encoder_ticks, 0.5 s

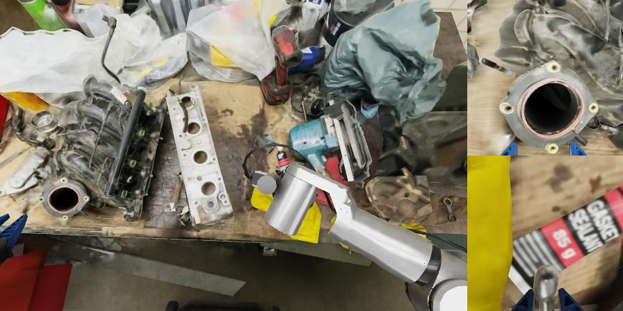R joints -106 -60 91 -97 -81 79 -105, 481 -201 43, 33 -21 -92, 92 -13 36, 15. L joints 44 87 95 -128 101 83 57, 326 391 264, 71 5 -70, 7 -100 0, 30. Camera 291 -34 756, 35 2 -94, 5 -100 0
843,1364,3080,941,1122,2946,852,15,2553,3042,3124,589,3199,2987,2698,30

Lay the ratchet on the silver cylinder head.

837,1379,3051,948,1109,2920,870,0,2553,3042,3124,589,3199,2987,2698,30
